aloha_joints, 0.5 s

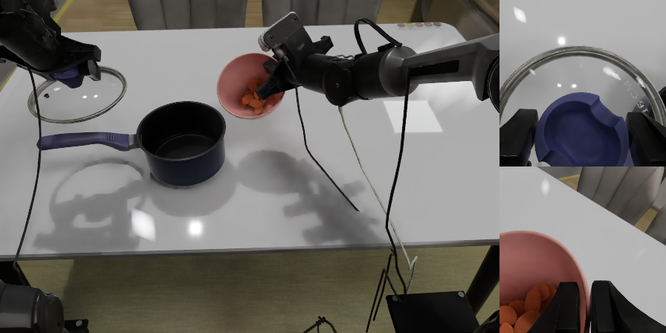R joints 28 106 -67 5 -18 -20, 460 -22 168, 80 45 -40, 58 -76 30, 6. L joints 8 96 -76 -10 49 13, 399 326 194, 54 -4 -84, -5 -100 1, 58. Camera -148 16 548, 68 2 -73, 0 -100 -2
[0.141, 1.674, -1.335, -0.166, 0.847, 0.219, 0.63, 0.496, 1.844, -1.170, 0.089, -0.308, -0.351, 0.06]

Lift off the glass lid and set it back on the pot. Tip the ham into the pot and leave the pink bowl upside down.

[0.171, 1.700, -1.357, -0.150, 0.841, 0.204, 0.48, 0.501, 1.838, -1.198, 0.062, -0.334, -0.345, 0.00]
